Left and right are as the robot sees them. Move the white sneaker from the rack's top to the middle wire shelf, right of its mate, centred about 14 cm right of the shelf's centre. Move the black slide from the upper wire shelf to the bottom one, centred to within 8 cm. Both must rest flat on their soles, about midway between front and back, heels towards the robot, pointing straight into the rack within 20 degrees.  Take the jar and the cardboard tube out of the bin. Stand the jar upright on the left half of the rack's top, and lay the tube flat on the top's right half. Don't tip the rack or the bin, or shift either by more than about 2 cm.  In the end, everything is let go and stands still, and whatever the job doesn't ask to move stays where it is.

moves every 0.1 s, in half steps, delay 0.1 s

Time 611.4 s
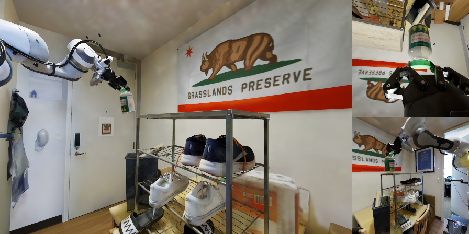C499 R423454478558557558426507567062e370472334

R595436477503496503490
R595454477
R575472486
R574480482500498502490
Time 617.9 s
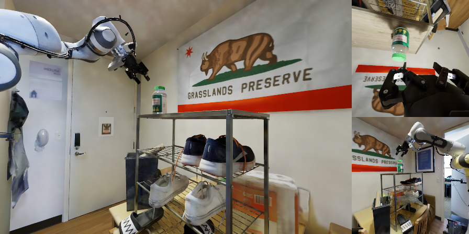C499 R454448459551568553426503567088e380474335

R459528549505506503500
R466538554505508503500
R464548564504510501500
R470540555504508501500
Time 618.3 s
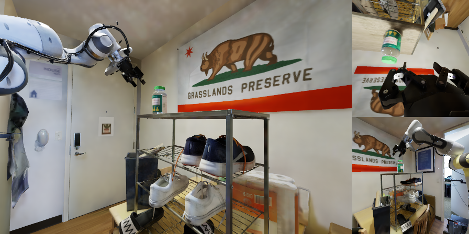C499 R447452466552568552428502569088e379475338

R471546559504506501494
R475548560506506501494
R475554568508508500494
R481544556508506498500
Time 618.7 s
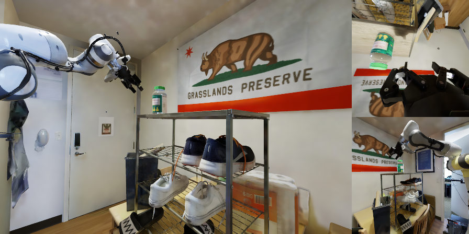C499 R443459475553568551430501571081e380477342

R481550558506506499500
R484554560506506499500
R483562566506506501500
R485550555508506500500
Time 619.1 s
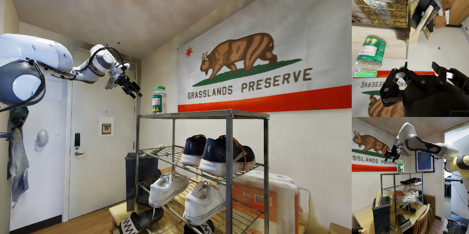C499 R440467483555567550432501573081e381479346

R489552556508506500494
R491554556508508498494
R490560560508508498495
R490548552508506498500
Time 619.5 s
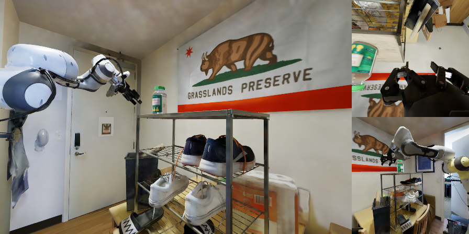C499 R439476491556567549435500576075e382482351

R494554551510508500500
R500556549510510500500
R501566553510510498500
R500552543510508498500
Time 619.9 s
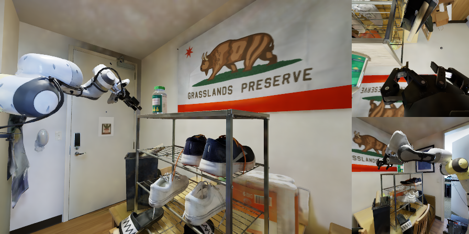C499 R438486498558566547438499578075e382485356

R502558543512510497495
R507562537512512497495
R509574537512514497500
R507560529510510498500
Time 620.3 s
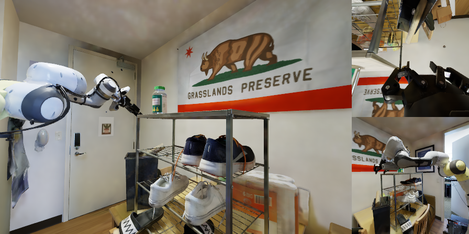C499 R439496504562564546443497582070e383489360

R510566524512512497500
R515570521513514495500
R519580518513516495500
R514566513511512495500
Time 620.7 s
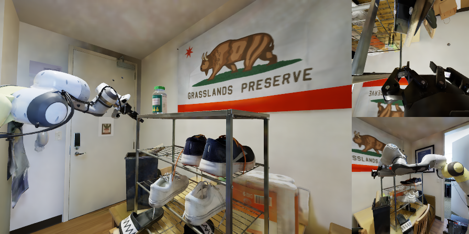C499 R441506508566561543449495586070e383492364

R516570508512514497500
R523572503514516497500
R529580501515518494500
R521566501513512495500
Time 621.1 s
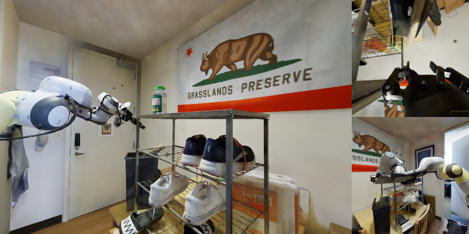C499 R444517510571558540456492590070e383495366

R523570501514514497500
R524574498514516497500
R528578497514516497500
R522568497512512497500
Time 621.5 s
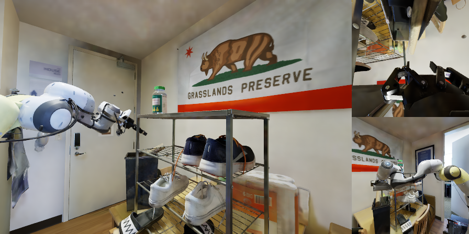C499 R449528511576554536464489593070e384498369

R520562497512512497500
R517552496510510498500
R516544496510510498500
R513540495508508498500
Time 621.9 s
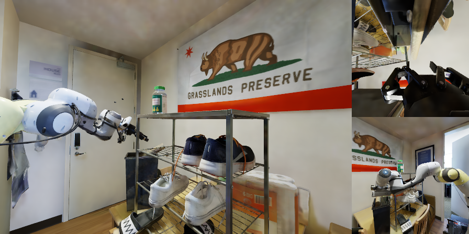C499 R452538511580551533470486594070e384501371

R511532495508506498500
R511526493506506501500
R509522494506506501500
R509520494506504501500
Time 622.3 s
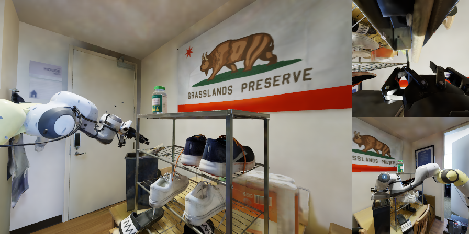C499 R453543511581549531473484595070e384503373

R509520496506504499500
R509520496506504499500e489502505
R507518494504504499500
R503512497
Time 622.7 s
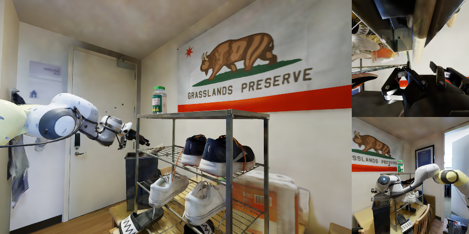C499 R455545511583547530475483595070e384504374

R500510498
R501506496503500505500
R503506495504500507500
R503506495504500507500
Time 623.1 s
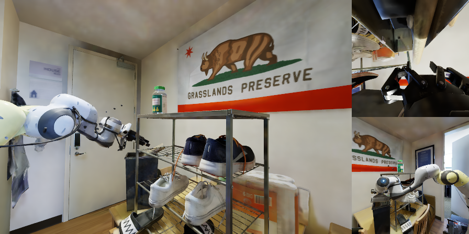C499 R455546511584546530475484596070e383504374

R501506496503500505500
R499502496
R497502497
R495500495
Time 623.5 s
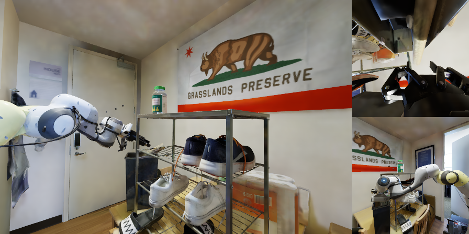C499 R456546511583547530476482595070e383504374

R497500495
R497500495
R499500494
R499500494
